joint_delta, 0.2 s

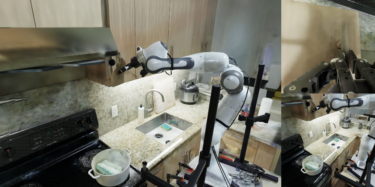R joints 20 -24 0 -121 11 155 -13, 577 216 695, 77 35 -54, -43 90 -2, 13. Camera -334 938 977, 66 -66 -36, -71 -71 0

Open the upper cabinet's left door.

R560341416395549424386487
